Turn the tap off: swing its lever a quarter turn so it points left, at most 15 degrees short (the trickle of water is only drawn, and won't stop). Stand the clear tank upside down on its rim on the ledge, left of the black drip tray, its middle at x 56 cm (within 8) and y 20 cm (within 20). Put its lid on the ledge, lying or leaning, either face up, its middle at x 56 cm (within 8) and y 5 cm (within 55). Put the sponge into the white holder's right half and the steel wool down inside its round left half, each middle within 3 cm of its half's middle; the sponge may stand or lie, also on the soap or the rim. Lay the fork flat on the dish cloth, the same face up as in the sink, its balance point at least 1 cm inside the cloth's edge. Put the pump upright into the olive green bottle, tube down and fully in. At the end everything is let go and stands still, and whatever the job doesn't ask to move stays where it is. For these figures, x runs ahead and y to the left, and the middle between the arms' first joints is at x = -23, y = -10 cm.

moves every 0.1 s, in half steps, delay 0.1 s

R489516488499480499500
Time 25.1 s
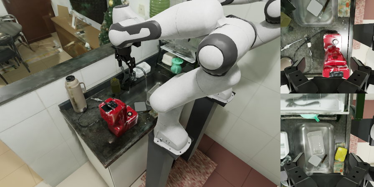C544 R578644536501600497569497428085e661558454 L479643443500600499569499428085e563558360

R480530478494460497500
R466550463493436496500
R458568455490422495500
R455578452489414494500
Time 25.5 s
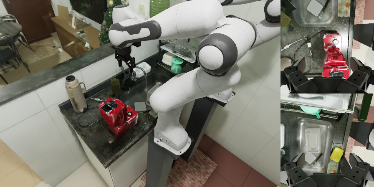C544 R575646533503600495582495442085e660557457 L479643443500600499569499428085e563558360

R456582450489410494500
R458582455489408494500
R459580456489408494500
R459580459490408493500
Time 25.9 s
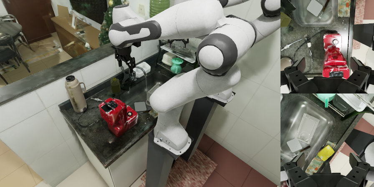C544 R568657525508599492598491483085e656554465 L479643443500600499569499428085e563558360

R459580459490408493500
R459580459490406493500
R459578459489406491500
R459578462489406491500
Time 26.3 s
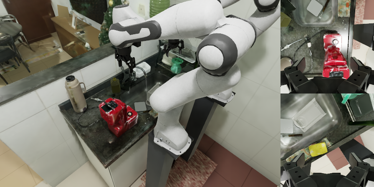C544 R562667517515599493595488529085e648551473 L479643443500600499569499428085e563558360

R456576462489408491500
R455578463490408493500
R456578462490408493500
R459584459490406493500
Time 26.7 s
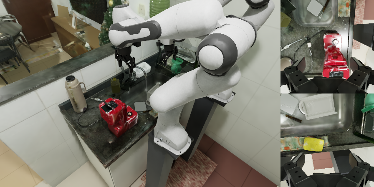C544 R556678510520598495572488568085e637550479 L479643443500600499569499428085e563558360

R463586455492406491500
R469592449492406491500
R475596447492406491500
R487606442489406491500
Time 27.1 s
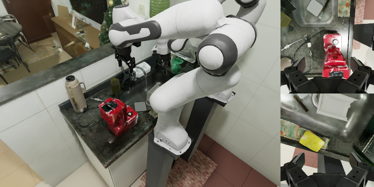C544 R551691501524597502529491595085e622551482 L479643443500600499569499428085e563558360

R497616438489406491500
R519630433489410491500
R541640426490414493500
R555634427490424493500
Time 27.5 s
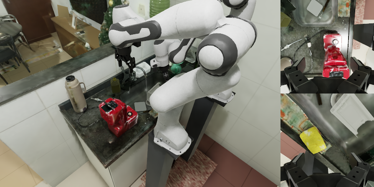C544 R551705493525596508489494599085e610554483 L479643443500600499569499428085e563558360

R559624431490434493500
R549598447492448494500
R535576459493460496500
R521548478496474498500
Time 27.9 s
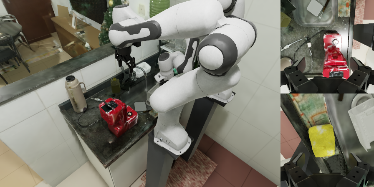C544 R559722483525596513459499591085e596560483 L479643443500600499569499428085e563558360

R510526490497486500500
R503512500500494500500
R500506503
R498504504
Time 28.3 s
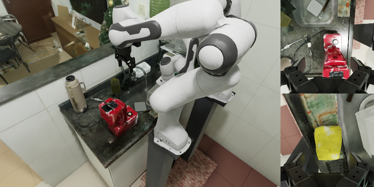C544 R561726481525596513453501588085e592562483 L479643443500600499569499428085e563558360

R500504506
R500504503
R501504501
R501504499
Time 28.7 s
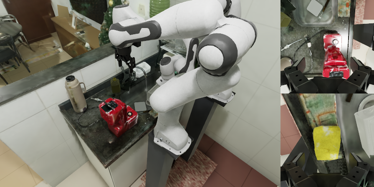C544 R561726481525596513452500588085e592562483 L479643443500600499569499428085e563558360

hold
hold
hold
hold
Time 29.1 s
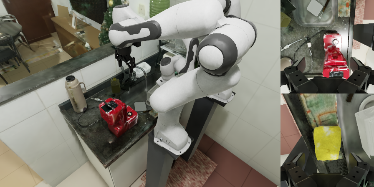C544 R561726481525596513451500587085e591563483 L479643443500600499569499428085e563558360

hold
R506530503
R514562506
R521582508
R522592506
R518582505
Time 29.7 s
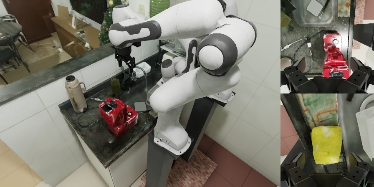C544 R563733482524596514451500587085e585567483 L479643443500600499569499428085e563558360

R510570505
R504556504
R503548503
R499532501
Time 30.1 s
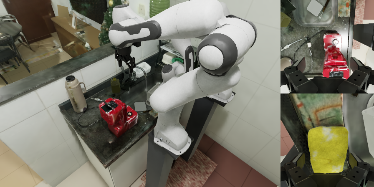C544 R566743483525596513451501587085e576575481 L479643443500600499569499428085e563558360

R499520499
R496508498
R494502497
R494500497
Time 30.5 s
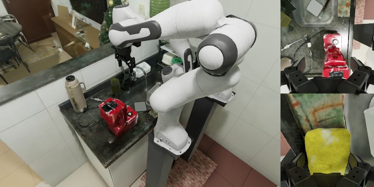C544 R566746484525596513451501587085e573579480 L479643443500600499569499428085e563558360

R496500498
hold
hold
hold
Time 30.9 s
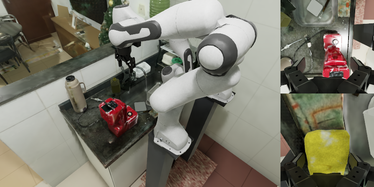C544 R566746484525596514451500587085e573579480 L479643443500600499569499428085e563558360

hold
R501500499501500501460
R501498499500500500460
R501498499500500500460
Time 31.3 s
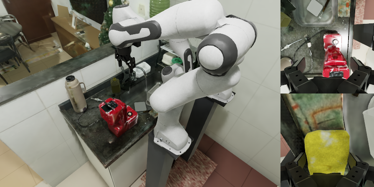C544 R565746483524596514451500587077e573578480 L479643443500600499569499428085e563558360

R501500501500500500460
R498502510501502499460
R500504511501502499460
R495478515501502499460
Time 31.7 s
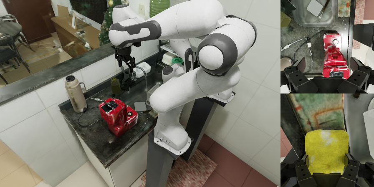C544 R565745483523596514451500587061e574577479 L479643443500600499569499428085e563558360

R489452521501502499460
R484428526
R481408529
R488408525
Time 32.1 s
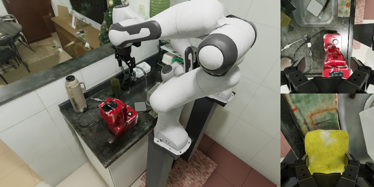C544 R563742484523596514452499588061e576575481 L479643443500600499569499428085e563558360

R498416521
R511440512
R518460505497498494490
R521474502496498493490
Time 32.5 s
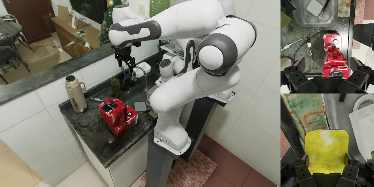C544 R559733487521597515452497588061e584568485 L479643443500600499569499428085e563558360

R521482499496498493490
R518484502497498494490
R517482503497498494490
R514484503
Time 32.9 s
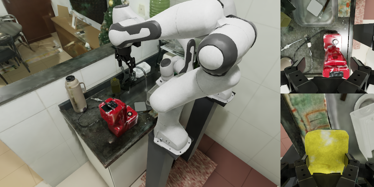C544 R560732487523596514452498588061e586567485 L479643443500600499569499428085e563558360

R508486503
R504490502
R501496499
hold
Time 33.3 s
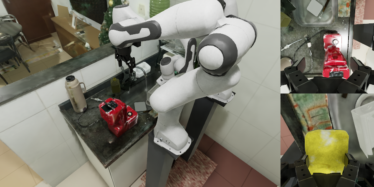C544 R562730488524596514451500587061e588565486 L479643443500600499569499428085e563558360

hold
R499504499
R497504500
R497504500
R497504500
R497504500
R497504500
R497504500
R482494536501516510490
R465486571502534520490
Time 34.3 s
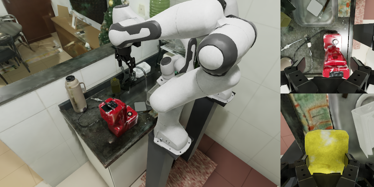C544 R562730488524596514451500587061e589565486 L479643443500600499569499428085e563558360

R442474614506554533490
R431462643507566543490
R425454654508572547490
R425450654507572548490
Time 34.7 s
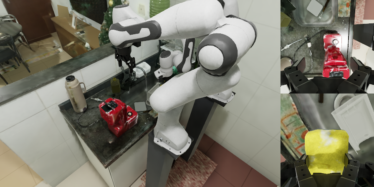C544 R554727503514598511475493596061e590564490 L479643443500600499569499428085e563558360

R424450650507574548490
R424452647507574548490
R424454647507574548490
R423456646508574547490
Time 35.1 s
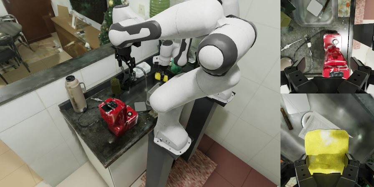C544 R544720527495599514513487598061e593563497 L479643443500600499569499428085e563558360

R418466647507570546490
R415476650507568543490
R410490650506560538490
R405500654504554534490
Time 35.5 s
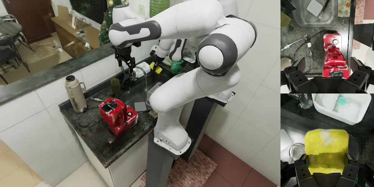C544 R533713550480595522549490587061e593565501 L479643443500600499569499428085e563558360

R397516651502542528490
R390528646501534524490
R392538633499526520490
R401546622501522516490
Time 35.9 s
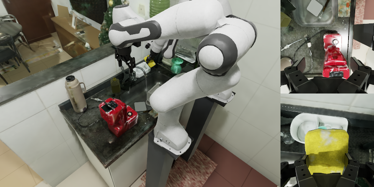C544 R520712572473592529566495575061e588572510 L479643443500600499569499428085e563558360

R420562591500516511490
R437574564500512508490
R458586534497508506490
R472590517498506504490
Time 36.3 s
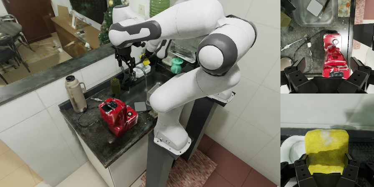C544 R511718585471590532571498570061e582583518 L479643443500600499569499428085e563558360

R483580508498504504490
R486566505500504506490
R486554505501504507490
R486548505501504507490
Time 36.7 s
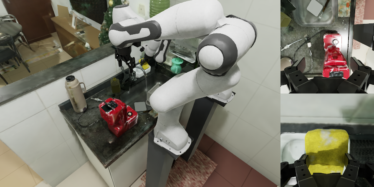C544 R510730585473591531572498570061e578591522 L479643443500600499569499428085e563558360

R487534504501504507490
R488522505503502506490
R488510505503502506490
R488504505503502506490
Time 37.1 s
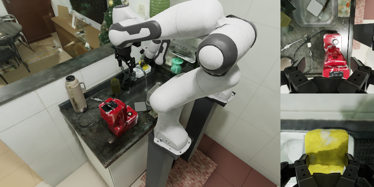C544 R510735585472591531572498570061e576595523 L479643443500600499569499428085e563558360

R488500505503502506490
R490502504503504506490
R493504504
R496504501
